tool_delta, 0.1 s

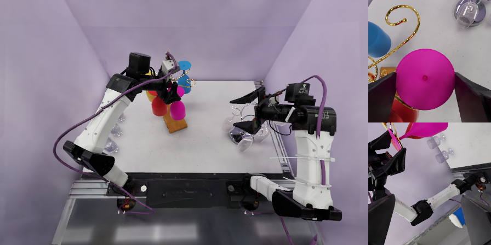R 190 470 321, -67 54 51, 26 81 -53, 90. L -40 503 459, 80 47 37, 43 -1 -90, 75. Camera 858, 0 86 51, 100 0 0

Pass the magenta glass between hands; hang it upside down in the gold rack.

R500500500500500500501 L498501499499499499490
